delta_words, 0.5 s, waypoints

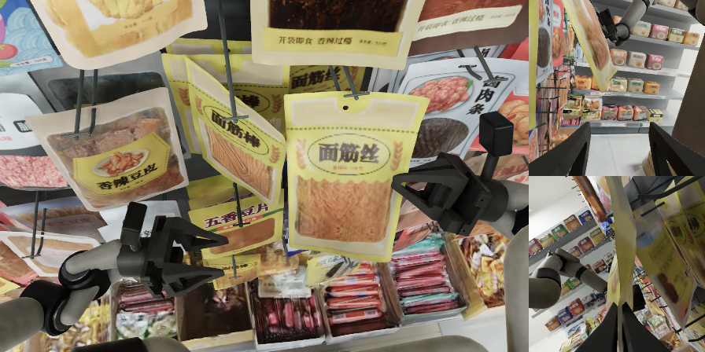R 165 502 272, -97 -24 9, -4 51 86, 3. L -65 610 211, 99 -15 -4, -7 -15 -99, 46. Camera 1689, 0 87 48, 100 0 0

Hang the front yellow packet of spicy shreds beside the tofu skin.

R left 1 down 28 near 44 tipaway 7 ccw 3 tipleft 3 close 3 L right 2 down 3 near 1 tipnear 1 cw 1
